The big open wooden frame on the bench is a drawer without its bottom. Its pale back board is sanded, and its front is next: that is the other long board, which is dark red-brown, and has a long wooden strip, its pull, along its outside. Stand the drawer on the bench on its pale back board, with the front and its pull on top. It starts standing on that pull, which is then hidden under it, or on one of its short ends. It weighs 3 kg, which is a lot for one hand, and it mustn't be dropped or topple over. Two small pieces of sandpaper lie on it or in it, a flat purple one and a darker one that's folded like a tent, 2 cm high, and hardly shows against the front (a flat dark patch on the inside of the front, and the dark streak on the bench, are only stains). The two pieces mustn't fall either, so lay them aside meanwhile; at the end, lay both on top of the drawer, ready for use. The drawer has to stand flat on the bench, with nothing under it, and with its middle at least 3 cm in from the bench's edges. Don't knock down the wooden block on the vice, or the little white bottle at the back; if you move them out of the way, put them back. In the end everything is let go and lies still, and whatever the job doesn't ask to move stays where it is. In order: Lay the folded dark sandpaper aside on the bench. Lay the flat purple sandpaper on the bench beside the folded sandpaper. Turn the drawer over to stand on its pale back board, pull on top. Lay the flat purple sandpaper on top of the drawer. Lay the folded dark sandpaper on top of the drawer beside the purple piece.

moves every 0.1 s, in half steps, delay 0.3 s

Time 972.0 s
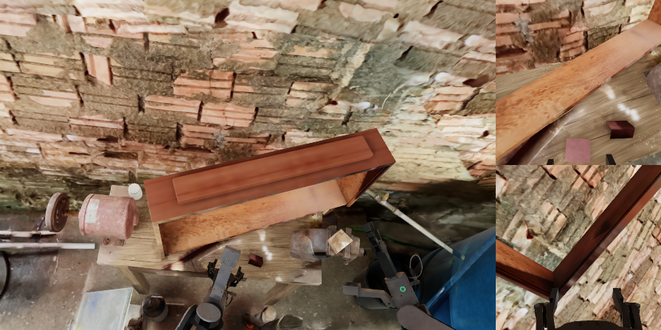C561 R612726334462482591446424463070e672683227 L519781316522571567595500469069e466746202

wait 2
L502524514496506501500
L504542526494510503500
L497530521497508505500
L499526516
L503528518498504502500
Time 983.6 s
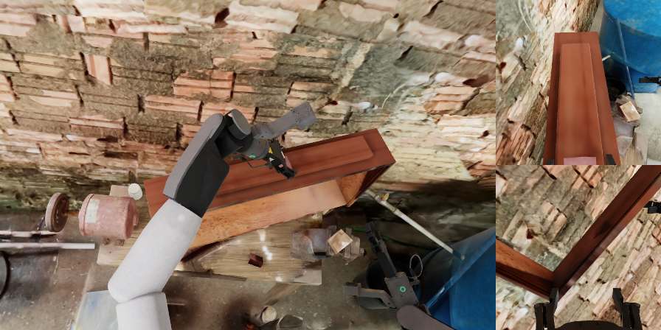C561 R612726334462482591446424463070e672683227 L552703367564574521531501405069e474671282

L500446500498492500500
L506454471504490497500
L509482442509490493500
L503502445505496495500
L503514445505500493500
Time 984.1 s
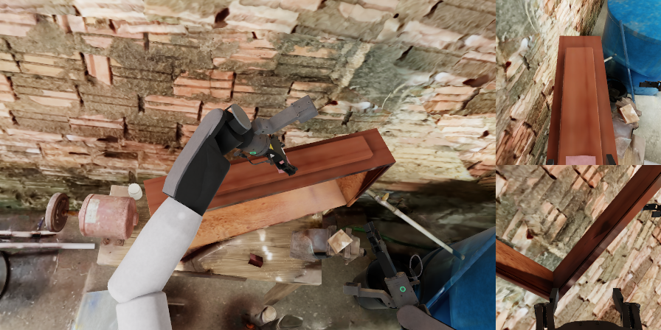C561 R612726334462482591446424463070e672683227 L552697366563574524536500407069e473670281

L506518438509502491500
L504524435507502493500
L504528435505502493500
L504530433505502493500e456548466
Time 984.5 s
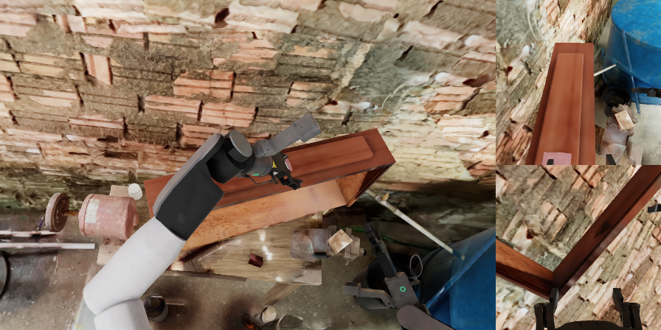C561 R612726334462482591446424463070e672683227 L553697355565570530540503408069e461679277

L501532441505500495500e458538466
L498540446504496499500
L498548446500492498500
L498548450498492498500
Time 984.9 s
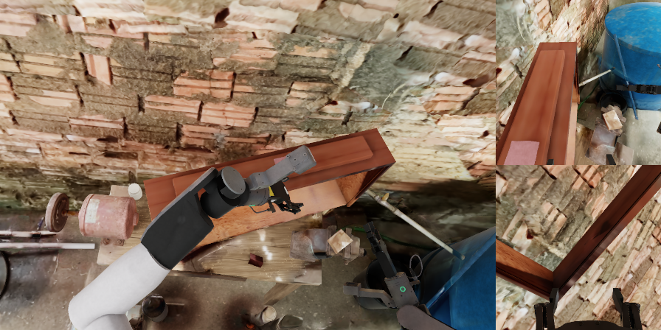C561 R612726334462482591446424463070e672683227 L554702342569565533539505408069e453691272

L495556458492488503500e488536478
L493562467489482506500e497532482
L490558473491484507500
L493558479489484508500
